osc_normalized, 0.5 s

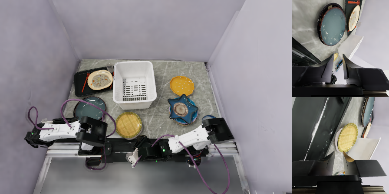R 39 30 82, 38 64 -67, 55 43 72, 30. L 134 398 164, 78 -8 -62, 62 -5 79, 32. Camera -174 17 959, 51 -3 -86, -1 -100 3

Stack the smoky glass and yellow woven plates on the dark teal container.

[0.010, 0.015, -0.057, -0.011, 0.003, 0.002, 0.30, 0.000, 0.000, 0.000, 0.000, 0.000, 0.000, 0.28]
